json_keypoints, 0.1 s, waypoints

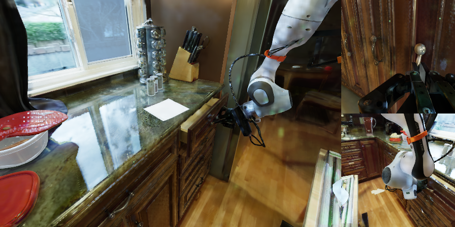R 541 -102 -118, 80 13 -59, 58 8 81, 11. Camera 205 604 338, 61 -63 -48, -72 -69 0
{"arm": {"points": [444.7, -117.6, -48.0, 531.7, -103.1, -130.8, 549.5, -100.5, -106.1]}}

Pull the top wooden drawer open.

{"arm": {"points": [374.0, -130.3, -52.7, 466.4, -114.6, -128.3, 477.5, -112.8, -111.7]}}
